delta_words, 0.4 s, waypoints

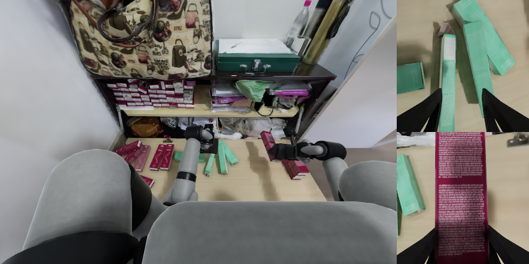R 373 558 402, -21 80 57, 97 24 2, 44. L 72 588 439, 35 87 34, 93 -28 -23, 43. Base. Camera 718, 0 72 70, 100 0 0

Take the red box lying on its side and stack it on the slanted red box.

R right 56 up 2 near 12 tipnear 4 tipright 9 close 6 L left 9 down 2 away 3 tipnear 1 cw 1 tipleft 11 close 1 B500500500
